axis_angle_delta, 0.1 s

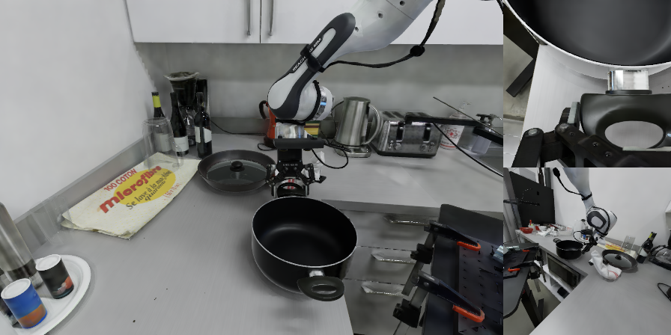R 550 -27 79, -29 35 -89, 78 63 -1, 88. Camera 273 527 492, 54 -71 -45, -79 -61 1

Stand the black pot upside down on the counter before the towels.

position: -0.5 0.4 0.7; rotation: 0.35 -0.24 -0.91 0.7
